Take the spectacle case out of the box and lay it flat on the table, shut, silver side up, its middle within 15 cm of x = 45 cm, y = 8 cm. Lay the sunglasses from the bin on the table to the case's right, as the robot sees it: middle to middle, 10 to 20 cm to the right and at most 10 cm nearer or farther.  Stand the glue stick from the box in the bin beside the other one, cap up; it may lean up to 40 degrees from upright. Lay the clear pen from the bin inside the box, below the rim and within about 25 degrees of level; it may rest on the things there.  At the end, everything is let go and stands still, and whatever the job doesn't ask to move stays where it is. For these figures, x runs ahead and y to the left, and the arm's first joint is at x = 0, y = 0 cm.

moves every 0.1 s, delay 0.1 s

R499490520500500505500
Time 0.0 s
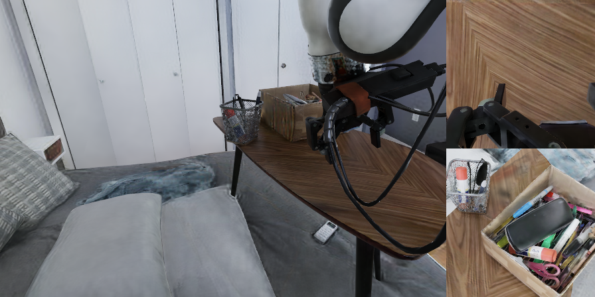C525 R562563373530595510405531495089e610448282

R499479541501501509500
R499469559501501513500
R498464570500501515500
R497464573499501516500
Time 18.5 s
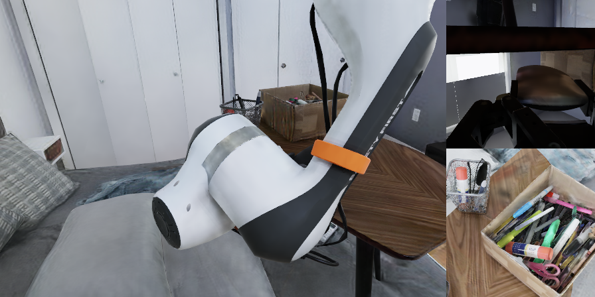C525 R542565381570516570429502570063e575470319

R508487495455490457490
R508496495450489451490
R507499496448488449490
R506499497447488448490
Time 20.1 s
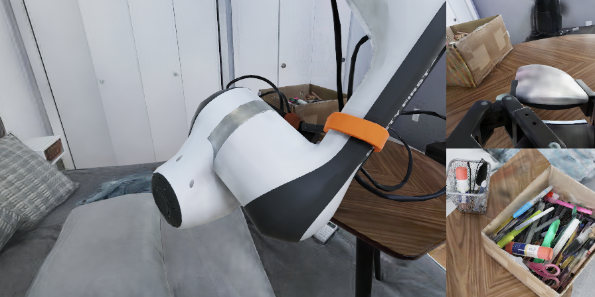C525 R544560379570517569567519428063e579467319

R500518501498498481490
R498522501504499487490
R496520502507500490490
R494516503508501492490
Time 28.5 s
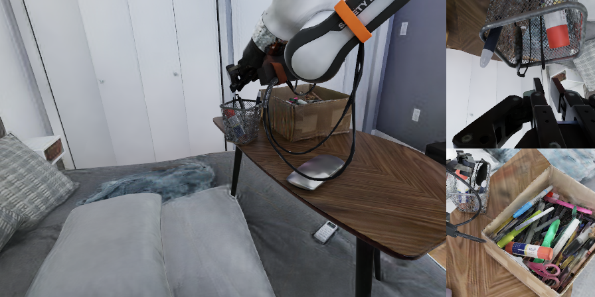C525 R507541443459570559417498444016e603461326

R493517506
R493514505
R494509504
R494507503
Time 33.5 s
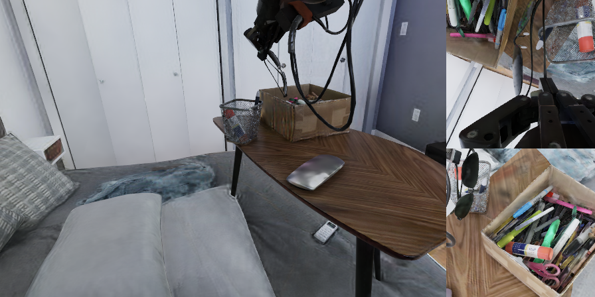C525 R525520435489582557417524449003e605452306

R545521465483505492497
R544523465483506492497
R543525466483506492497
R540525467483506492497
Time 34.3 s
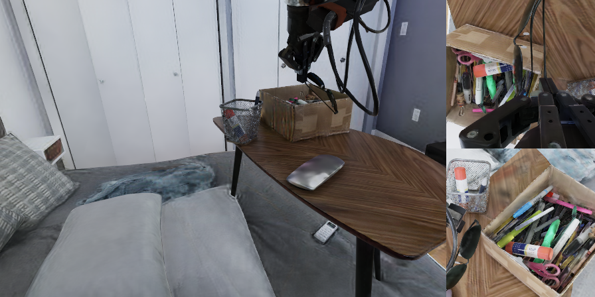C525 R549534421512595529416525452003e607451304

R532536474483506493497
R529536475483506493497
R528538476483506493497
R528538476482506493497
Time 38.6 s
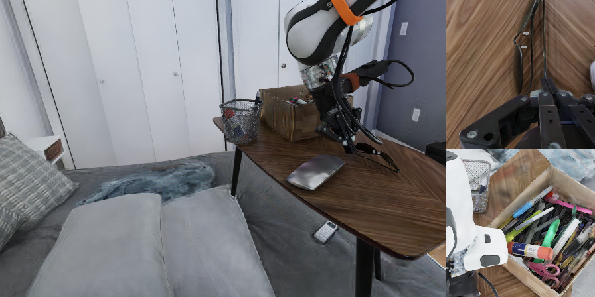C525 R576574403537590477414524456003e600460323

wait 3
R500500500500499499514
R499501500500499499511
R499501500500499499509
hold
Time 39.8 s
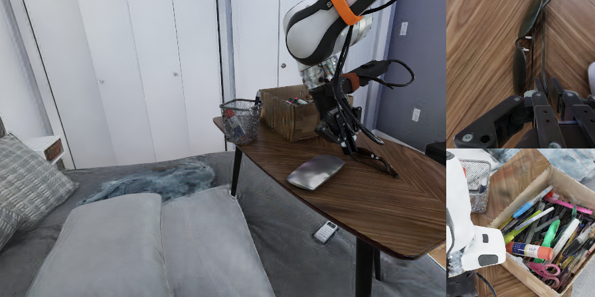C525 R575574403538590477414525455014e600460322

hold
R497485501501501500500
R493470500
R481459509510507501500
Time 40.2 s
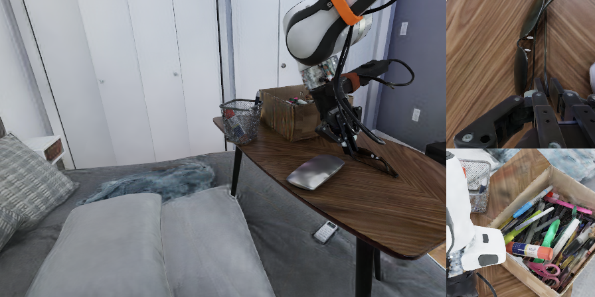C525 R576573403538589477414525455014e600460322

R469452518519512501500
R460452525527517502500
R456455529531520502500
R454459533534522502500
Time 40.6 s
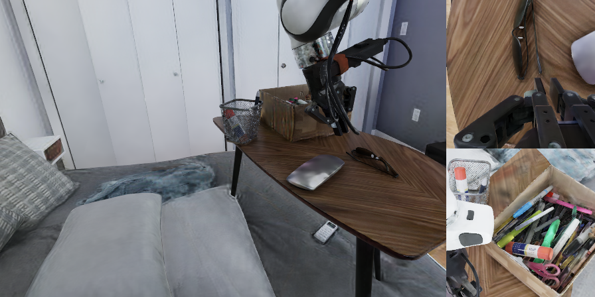C525 R568561407536592489410532470014e600457317

R455462535534522503500
R455464536534522503500
R455464536534522503500
R454465537535523503500
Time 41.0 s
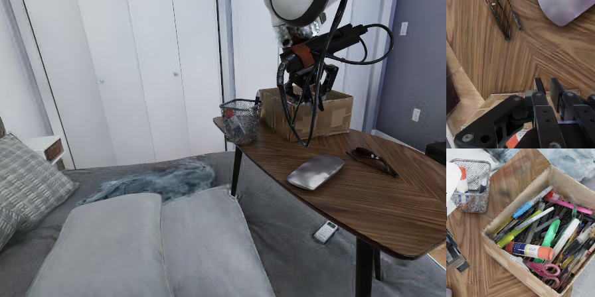C525 R556549416536592514407536502014e600455313

R452466538535523504500
R449473540534522504514
R446481542534522504514
R444492545534522503511
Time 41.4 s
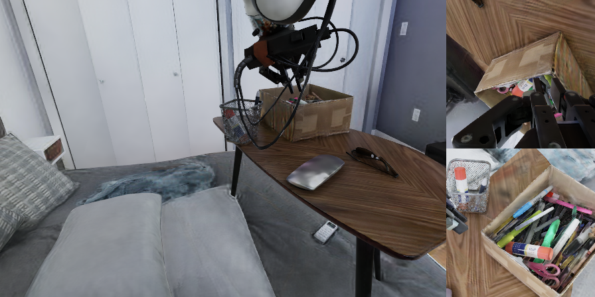C525 R545539424540585535410530531017e597456312

R443499545533523503500
R446506544531522502500
R449510544529521502500
R467518539520515502500
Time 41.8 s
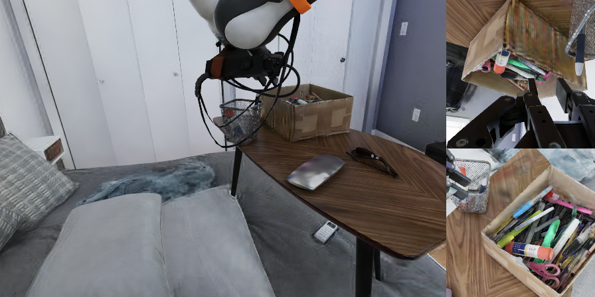C525 R529536435548569555419509558028e584464319

R484525533511510501500
R498526527505506501500
R505522523502503501500
R504516517
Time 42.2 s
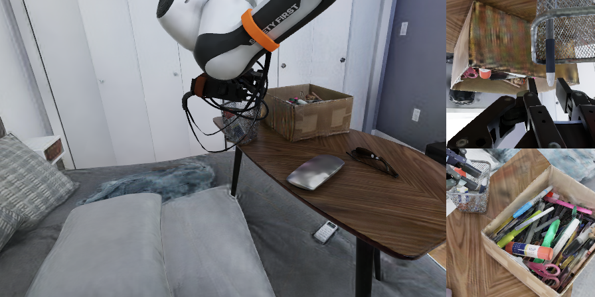C525 R524543442553562558426501567028e575474325

R500513513
R498509511
R496507509
R496506508
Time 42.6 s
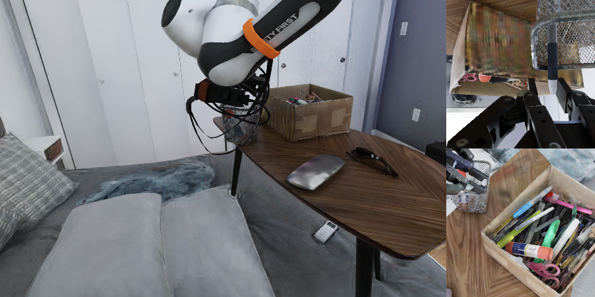C525 R526546444554561558426501568028e575475326

R496506508
R496506508
R496506508
R497505507
R498504505
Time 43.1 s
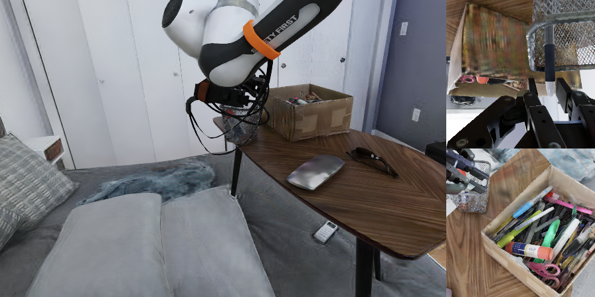C525 R525546445553562558426500567028e575475326

R498502503
hold
hold
hold
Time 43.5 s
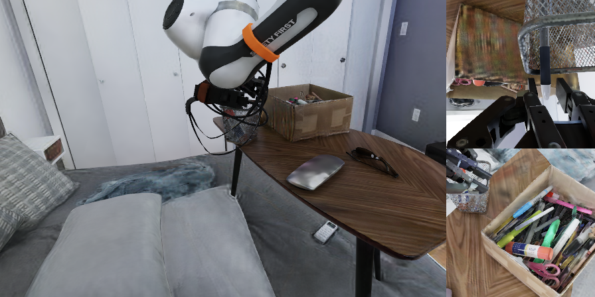C525 R525547446553562559426500567028e574476327

hold
R500500498
R501500498
R500500498
R500500498
R501500498
R501500498
R500500498
R501500498
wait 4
R501499499500500499472
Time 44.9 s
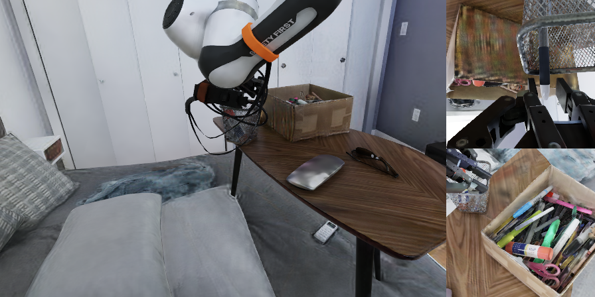C525 R524547446552562558426500567028e574476327

R501499499500500499472
R501499499500500499476
R501499499500501500485
R501499499500501500490
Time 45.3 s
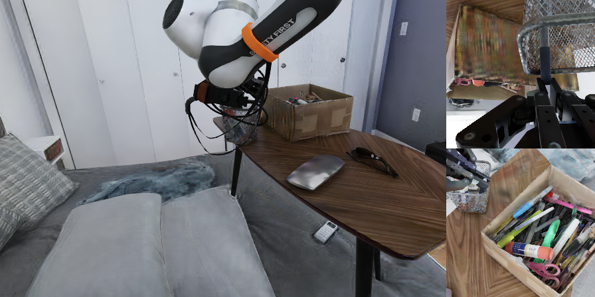C525 R524547446552562558426500567010e574476327

R501499499500501500490
R500499499500501500490
hold
hold
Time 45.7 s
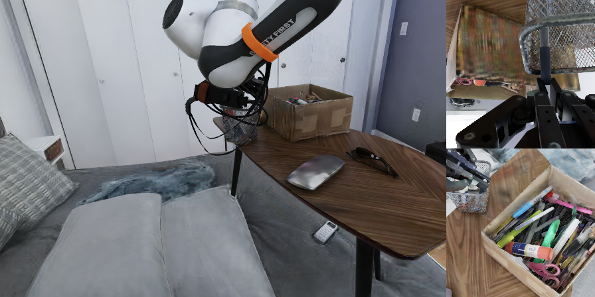C525 R525547446553562558426500567010e574476327

hold
hold
R504478504499500503490
R509456507497500506490
R514436510496500508490
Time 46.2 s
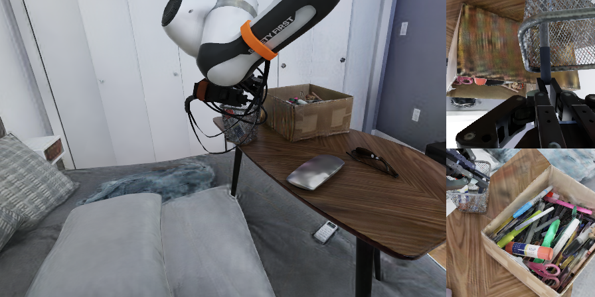C525 R524545446553563557427500568010e575476327

R518424511495500510490
R521430512494500511490
R521442513492499512490
R525474517490499516490
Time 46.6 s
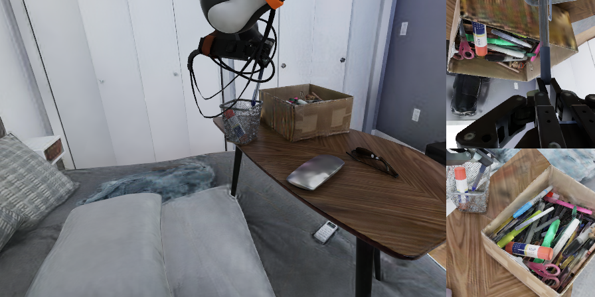C525 R529523449546570554428495569010e581471326

R529500522489500519490
R522512520492500515490
R524519523492499516490
R523523521491499518490
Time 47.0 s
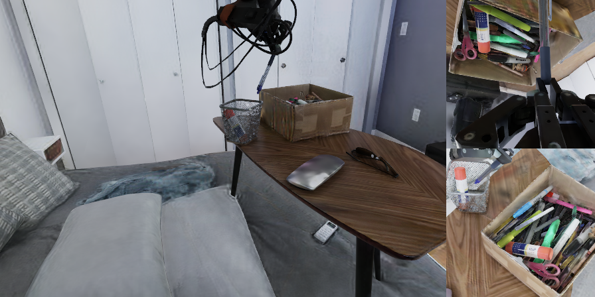C525 R538519454535582545430491571010e587468328

R517519516493499514490
R523519518493499516490
R525521520492499518490
R519519515494499515490
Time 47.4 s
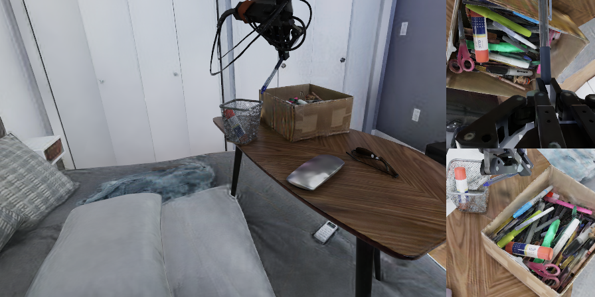C525 R545524459521591537432486572010e592468331

R525520519493500516490
R526522521492500518490
R519519517494500515490
R524520523494500516490
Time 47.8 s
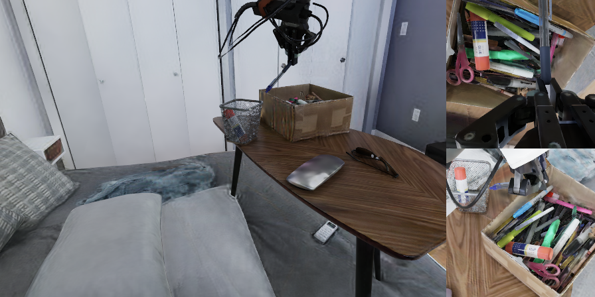C525 R552529463505596528435482574010e598469334

R525521525492501518490
R518517522494501515490
R524518527493501516490
R527520527492501518490
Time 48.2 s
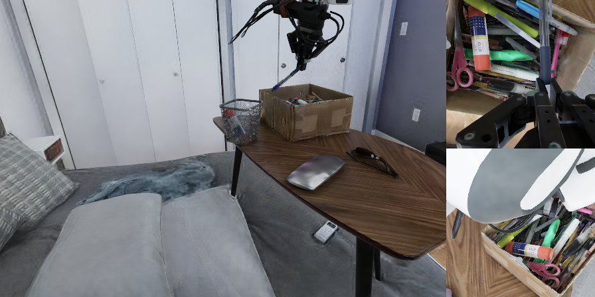C525 R559534467490597520439478576010e603471339

R520516523493501515490
R521524523492501516490
R518531522491501518490
R512527518493501515490
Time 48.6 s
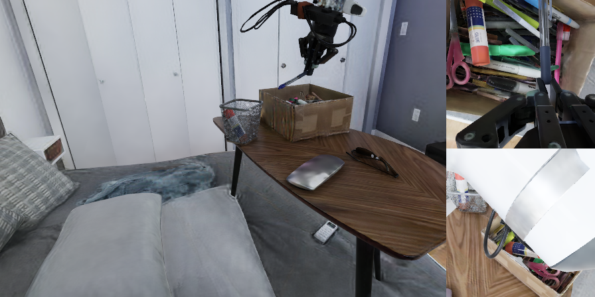C525 R565539472474596512443475578010e608477345

R509532516493502514490
R504533513494502512490
R500532509495502511490
R500529508495502509490
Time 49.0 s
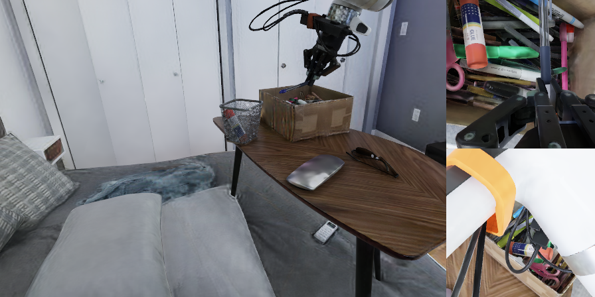C525 R567548474461592505447473580010e612484351

R502524508496502508490
R504518508497502506490
R505515507498502504490
R506513507499502503490
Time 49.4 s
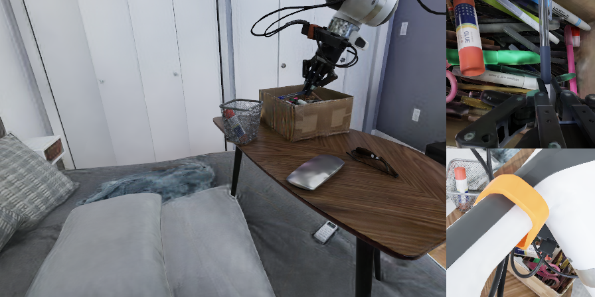C525 R566554474456590502449473581010e614488354

R506512506
R506512506
R507513507
R507513507
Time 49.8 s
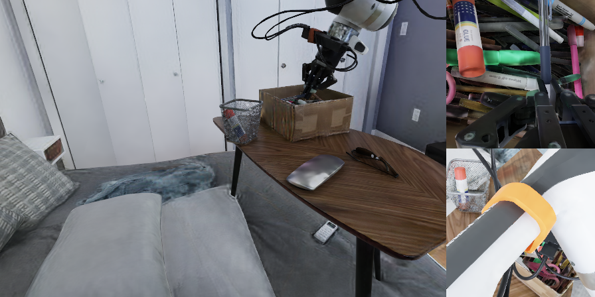C525 R565557474454589500449473582010e614490355

R507511507
R507508507
R507506507
R507506507
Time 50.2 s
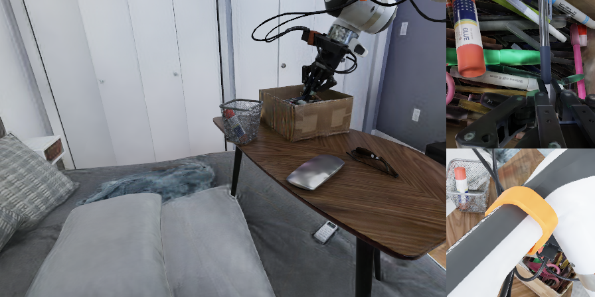C525 R565559474454589500449473582010e614491355

R507506507
R507506505
R505505503
R503504501
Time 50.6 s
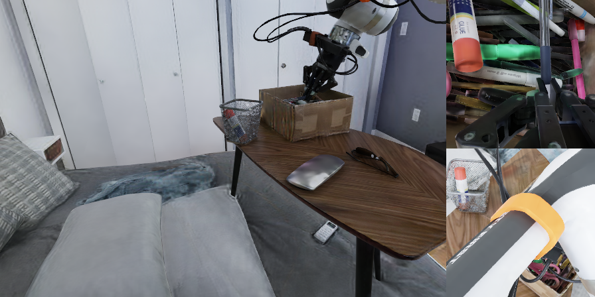C525 R566559476453588501450472582010e615491356

R501503500
hold
hold
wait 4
R500501499500500500516
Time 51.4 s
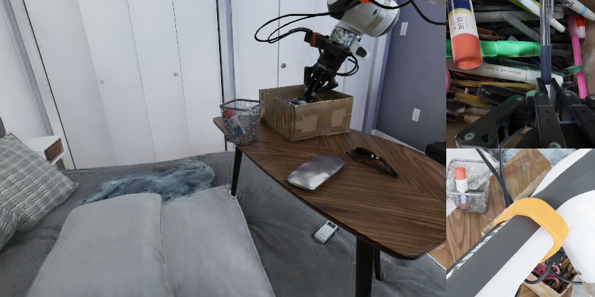C525 R567560476453588502451472582010e615492356

R500501499499500500516
R500501499499500500515
R501499499500500500507
R503499499
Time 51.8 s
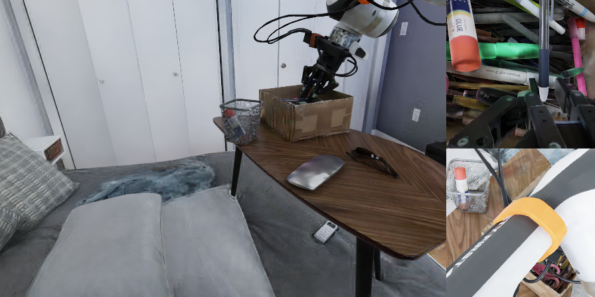C525 R566560476452588502451472582026e615492356

R503499499
R503499499
R503499499
R503499499
R503499499
R503499499
R502487495499499499506
R502476491499499498506
R503472477496494493500
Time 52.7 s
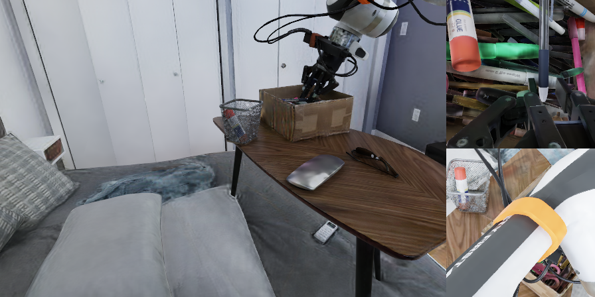C525 R566560476453588502451472582030e615491356

R503472464494489488500
R499477458493486486500
R495482460494486486500
R494488466495488488500
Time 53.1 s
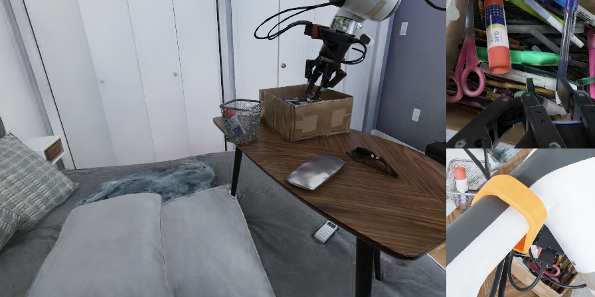C525 R569554467463592493441482578032e614487353

R494493477497491492500
R496496480497492493500
R497497482497493494500
R497497482498493494500
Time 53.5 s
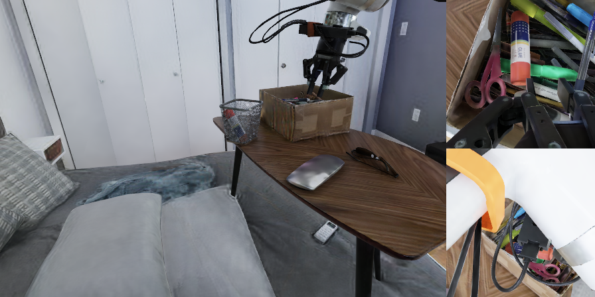C525 R569553460472595486433491574032e612485352

R496496483498493495500
R495495484498493496500
R496495484498493496500
R496495485499493496500
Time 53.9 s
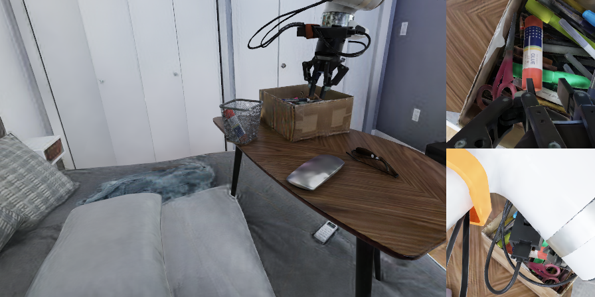C525 R569553457477596483431496572032e611484351

R496495486499493496500
R495495488499494497500
R495495491499495499500
R495495494500496500500
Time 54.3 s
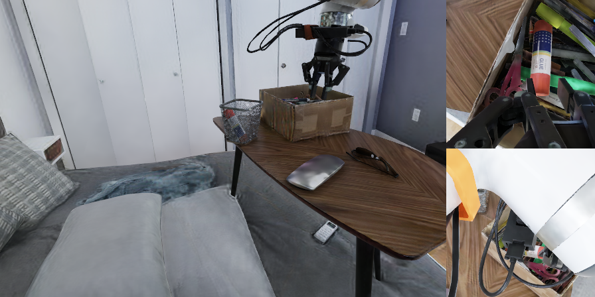C525 R569553454482596481428500569032e610483350

R495495495500496500500
R495495496500496500500
R494494496500496500500
R494495497
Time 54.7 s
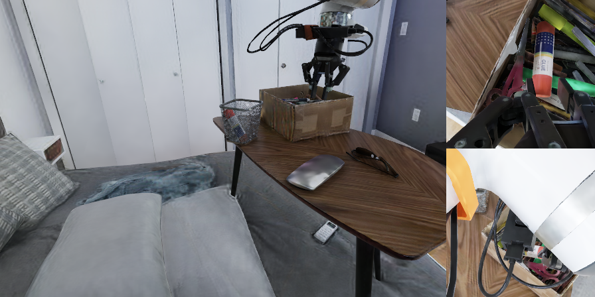C525 R569553453483596480427501568032e609483350

R495496498
R497498499
hold
hold
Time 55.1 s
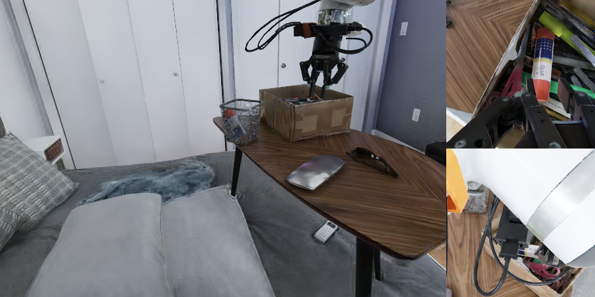C525 R568552452484597480425501566032e608482349

hold
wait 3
R499506501
R500512502
R500516502
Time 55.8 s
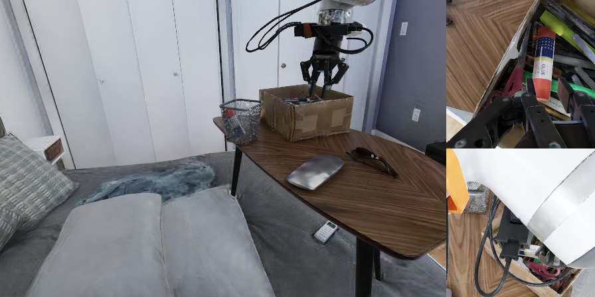C525 R568552452484597480425501566032e608482349

R500519503
R499517504
R498514505
R497510506
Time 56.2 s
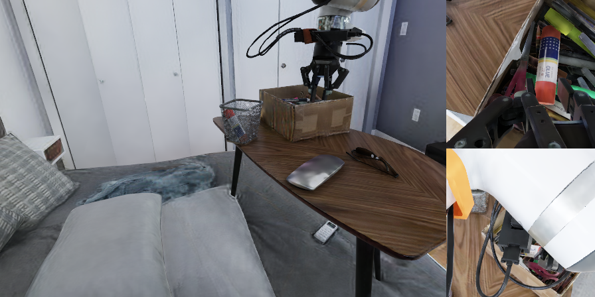C525 R569555451484596478425502566032e608483350

R496507508
R494507510
R493507512
R491508514502501501500
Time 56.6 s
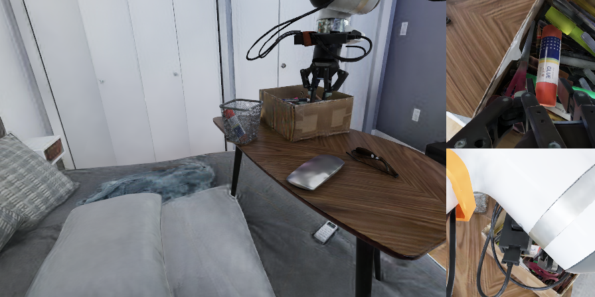C525 R569557451484596478425503566032e608483350

R490509516503501501500
R491508515503501501500
R493509513502502501500
R494510511
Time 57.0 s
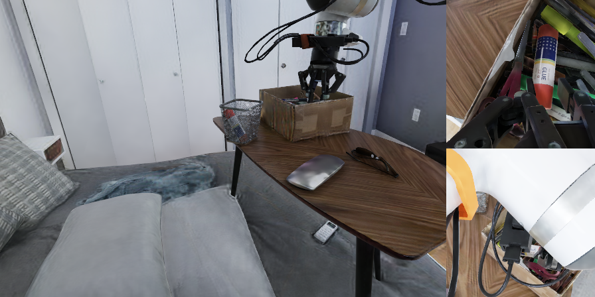C525 R567559452484596478425502566032e608485351

R495510510
R495508510502502501500
R495506510502502501500
R495504509
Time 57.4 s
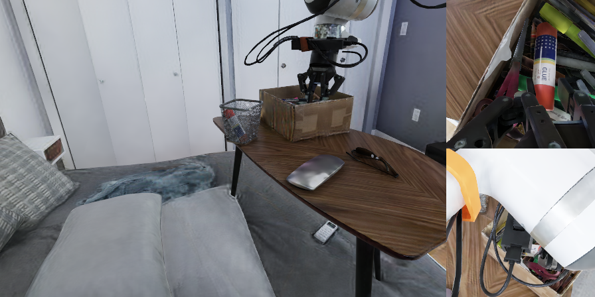C525 R567560453484596478425502566032e608485352

R496504509
R496504508
R496504508
R496503507
R496502506
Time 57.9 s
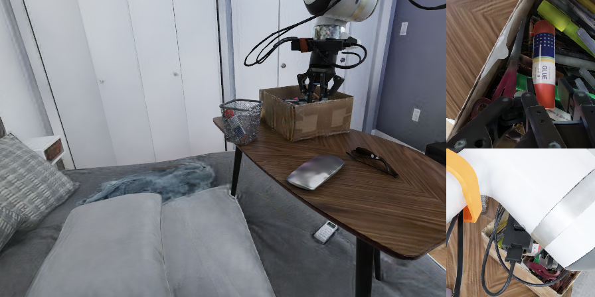C525 R567561454483596479425501566032e608486352

R497500504
R497499502
R498499501
hold
